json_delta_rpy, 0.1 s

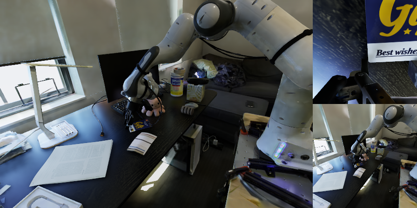R 718 106 11, 26 32 -91, -77 64 0, 54. Camera 152 619 502, 50 -75 -43, -84 -53 -5

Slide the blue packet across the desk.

{"arm": {"position": {"x": -4.3, "y": -7.1, "z": 0.4}, "rotation": {"roll": 0.0, "pitch": 0.0, "yaw": -1.6}}}
